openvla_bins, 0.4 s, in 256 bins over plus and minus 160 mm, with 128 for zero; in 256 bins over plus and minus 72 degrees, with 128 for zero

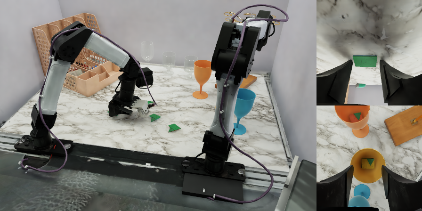R 293 -162 1077, -29 15 94, 92 -22 32, 53. L -182 25 1165, -20 77 61, -34 52 -78, 52. Camera 687, 0 -83 -56

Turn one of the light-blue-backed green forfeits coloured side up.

127 129 129 128 127 128 152 128 129 128 128 128 129 98
